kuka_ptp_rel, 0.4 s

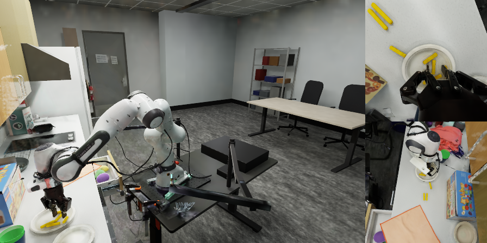R joints 47 37 -51 -109 37 128 -62, 619 11 19, 0 0 -100, -64 77 0, 45. Camera 701 971 716, -63 -72 -30, -75 66 0

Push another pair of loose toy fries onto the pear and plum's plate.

PTP_REL {A1 0.35, A2 -3.16, A3 -2.84, A4 0.30, A5 -2.79, A6 -3.08, A7 -2.66}
GRIP(44.3)
